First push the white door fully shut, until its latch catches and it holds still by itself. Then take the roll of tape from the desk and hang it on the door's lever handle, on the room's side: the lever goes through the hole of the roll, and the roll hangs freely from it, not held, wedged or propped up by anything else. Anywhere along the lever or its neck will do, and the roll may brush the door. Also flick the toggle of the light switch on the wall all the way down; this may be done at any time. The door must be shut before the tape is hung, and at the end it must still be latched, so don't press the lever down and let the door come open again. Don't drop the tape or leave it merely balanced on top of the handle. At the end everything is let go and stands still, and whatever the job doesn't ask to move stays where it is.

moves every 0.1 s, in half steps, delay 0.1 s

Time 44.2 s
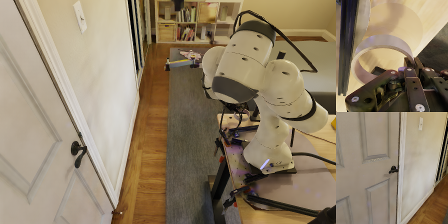C544 R600699459530594515453501588007e550566364

R409444482500458500493
R399452468497456500493
R417462464495462496493
R426470463493464492493e548544381
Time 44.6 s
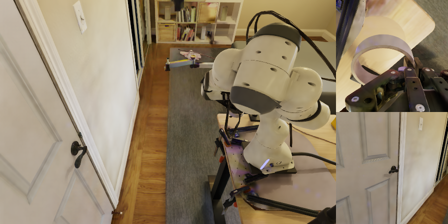C544 R588692458526594522436500577007e559564351

R429474465493464490493e539554390
R435478470494468488493
R429482468494466488493
R423486463492466487493
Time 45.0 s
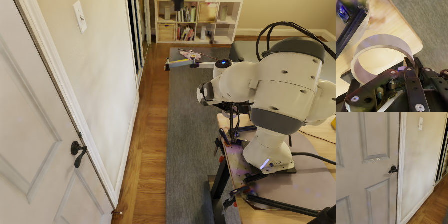C544 R577689452525594523423505563007e567566338

R425490464492468487493
R420492461491468486493
R418494457489466484493
R424496459489470484493e513544455
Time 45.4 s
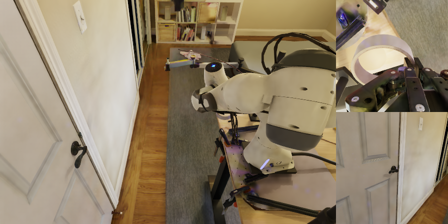C544 R566688446526593525413511548007e572569330

R420498456489468484493e511544458
R420500453490466483493
R425502457490466483493
R423502453490464483493
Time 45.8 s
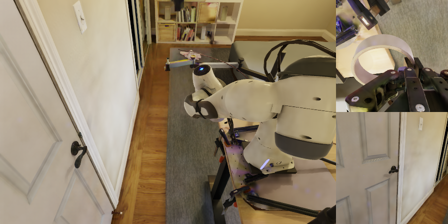C544 R555688439527593525407518533007e576571326

R421502452490462480493
R426504455489464482493
R423504453490464480493
R422506450488464479493
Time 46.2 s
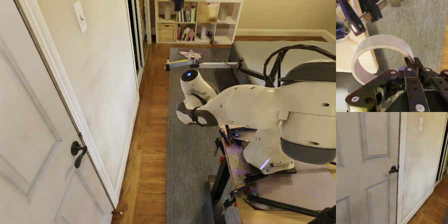C544 R543688433528592527404525516007e577572325

R428506452487466480493
R425506450488464479493
R424506449488464479493
R427508451488466479493
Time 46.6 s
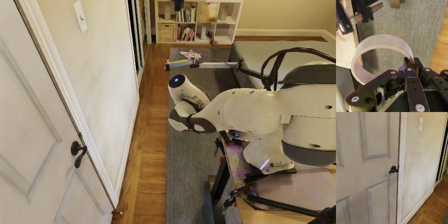C544 R532688426529591529405531498007e577573324

R424510449491464478493
R424510449491464478493
R428512452492466477493
R428512449495464476493
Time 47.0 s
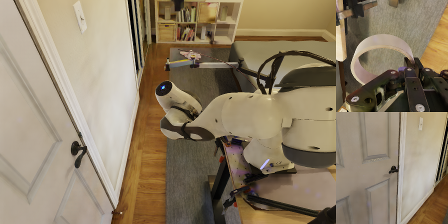C544 R520688419529590533409537480007e577574324

R426512448496462475493
R433512453498466476493
R431512452501464476493
R431514452502464477493e472538491
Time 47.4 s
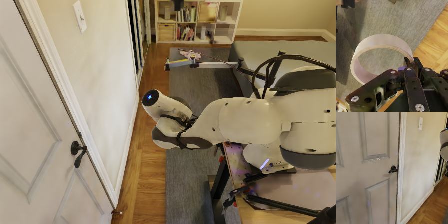C544 R509689412528588538417542464007e575576323

R439516455502466477493e473538490
R437516451505466476493
R435516450508464476493
R442516454508466476493
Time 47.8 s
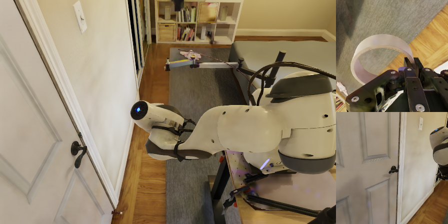C544 R498689404525586545427547451007e574578322

R441520452511466476493
R440522450513464475493
R448522456514468478493
R446522455517466477493
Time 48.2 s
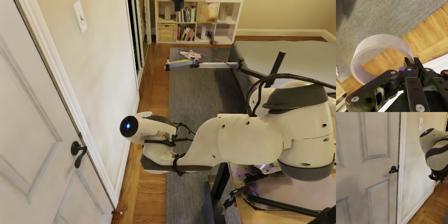C544 R487689397520582553439553441007e573582320

R443522453519464477493e479560482
R452522460517470477493e479554485
R449524455520468480493
R443526453521466481493
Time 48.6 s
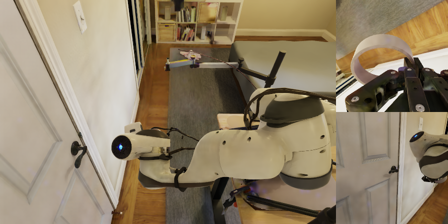C544 R478689390513577563452561436007e573588317

R453526463519472481493
R449528458523468482493
R446528455527464483493
R457528464523470485493
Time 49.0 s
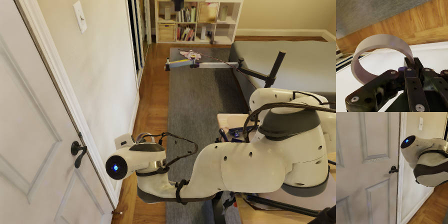C544 R469689383505570571465568435007e573593315

R450530456527468487493
R444530454530464487493
R456530465524470488493e492564487
R452532460528468489493
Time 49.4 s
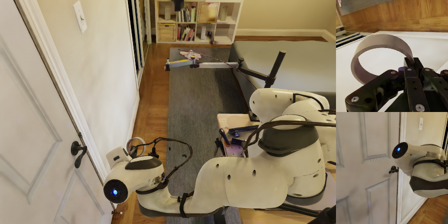C544 R461689375494562578476575438007e574600312

R448532456531464488493
R459530468526472489493
R454534461527470490493
R449534458532466491493
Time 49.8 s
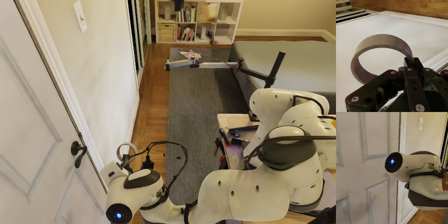C544 R453689368481553583486582444007e575606311

R460532470527474490493
R456534465530470490493
R448534459532466491493e491568498
R459530472527474490493e489552502
